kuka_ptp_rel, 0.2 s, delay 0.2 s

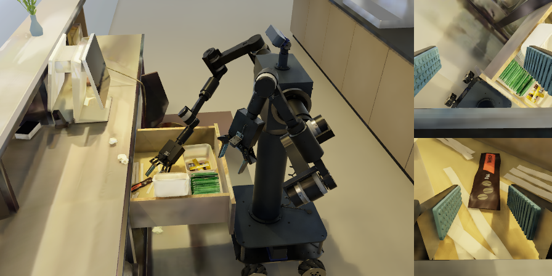R joints -31 78 -64 16 19 53, 611 51 -168, 66 55 -50, 66 -75 4, 51. L joints -56 1 -106 77 -127 118, 302 497 232, 30 -1 -95, 63 -75 20, 84. Camera 491 1561 1082, -8 -82 -56, -99 10 0

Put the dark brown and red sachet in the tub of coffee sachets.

R: PTP_REL {A1 -0.04, A2 0.02, A3 0.11, A4 -0.10, A5 -0.19, A6 0.06}
R: GRIP(9.2)
